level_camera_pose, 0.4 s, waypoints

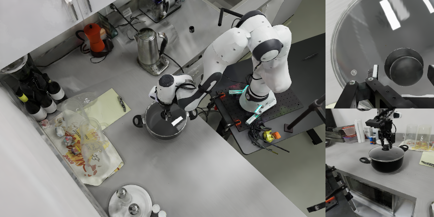R 19 1301 633, 0 100 0, 29 0 -96, 74. Camera 1447, 0 89 45, 100 0 0
R505825408500600500529500404074

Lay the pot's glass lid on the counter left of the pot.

hold
